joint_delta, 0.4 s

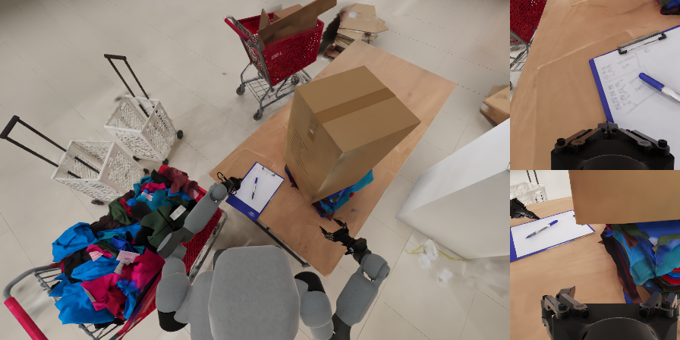R joints 83 -73 -87 116 5 -30 -79, 295 -443 154, 74 33 -59, 40 -92 -3, 89. L joints 24 -69 19 -71 -8 33 20, 648 9 8, 59 -45 -67, -76 -59 -26, 0. Camera 61 -41 1284, 45 -3 -89, -6 -100 0

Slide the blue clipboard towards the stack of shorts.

L499506525488478501498502
